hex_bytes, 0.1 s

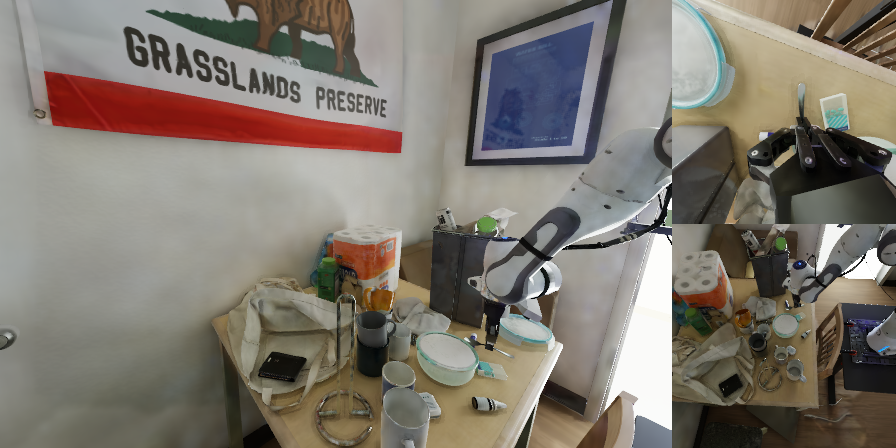R 487 520 685, 4 100 2, -54 4 -84, 8. Camera 563, 0 20 98, 100 -2 0

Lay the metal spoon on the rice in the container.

7FC80480C800800800FFF
